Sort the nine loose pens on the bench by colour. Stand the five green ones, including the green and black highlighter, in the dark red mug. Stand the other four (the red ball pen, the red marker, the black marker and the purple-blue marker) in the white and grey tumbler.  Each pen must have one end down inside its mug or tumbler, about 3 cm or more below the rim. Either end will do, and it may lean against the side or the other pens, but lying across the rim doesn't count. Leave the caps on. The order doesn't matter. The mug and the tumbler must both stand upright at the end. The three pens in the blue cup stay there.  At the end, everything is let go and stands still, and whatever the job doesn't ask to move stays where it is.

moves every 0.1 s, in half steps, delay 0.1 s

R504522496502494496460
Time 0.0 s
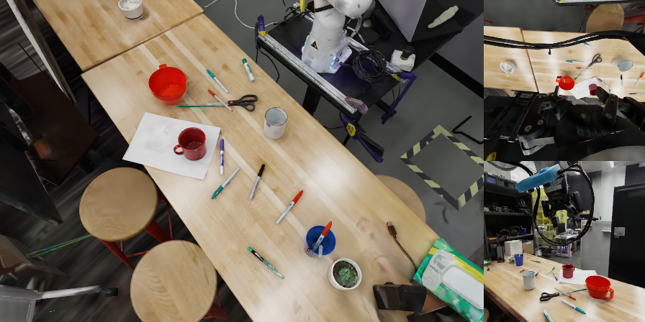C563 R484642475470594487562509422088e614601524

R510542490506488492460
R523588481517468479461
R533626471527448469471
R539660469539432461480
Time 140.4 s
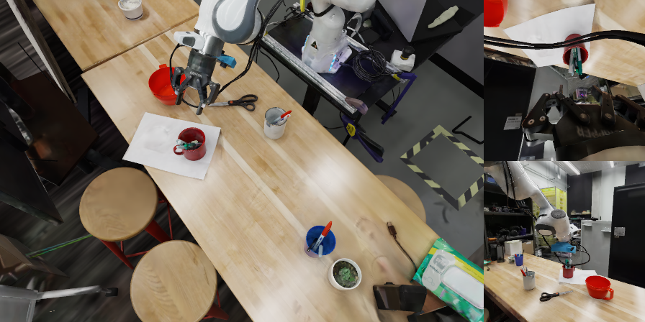C563 R455690385465571439586499450071e557588475

R496498498
hold
hold
hold
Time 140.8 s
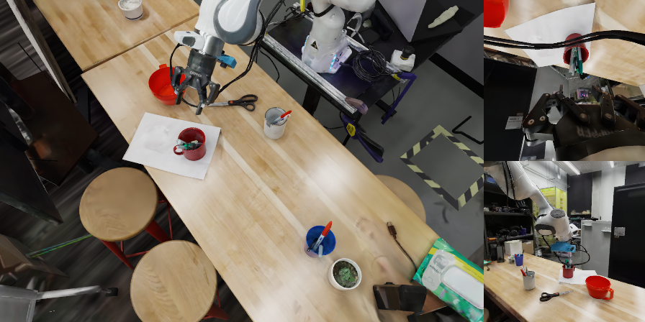C563 R455690385464572440586500449070e557588475

hold
hold
hold
hold
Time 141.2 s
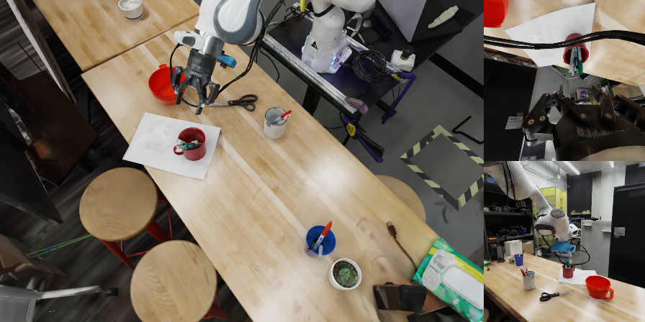C563 R455689385464572440586500448070e557588475

hold
hold
hold
hold
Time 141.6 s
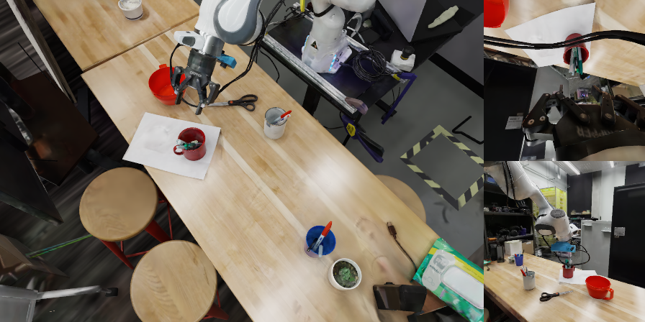C563 R455689385464572440586500448070e557588475

hold
hold
hold
hold
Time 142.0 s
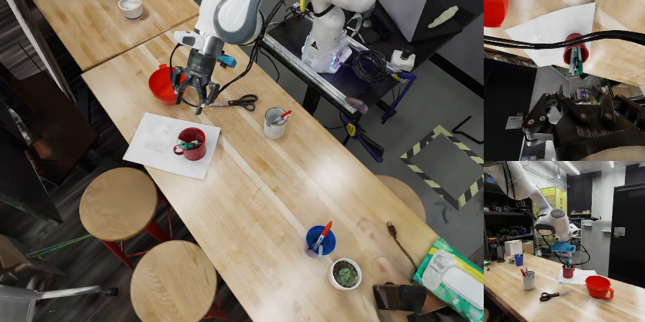C563 R455689385464571440586500448070e557588475

done
